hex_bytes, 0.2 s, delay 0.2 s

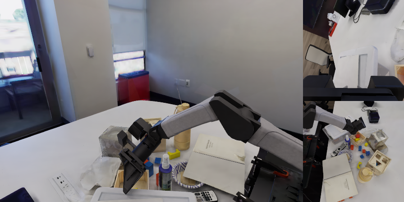R -88 471 423, -66 40 -64, -10 79 60, 21. Camera 619, -1 37 93, 100 2 0

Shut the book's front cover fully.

8D46E272379C7F67F1B5B
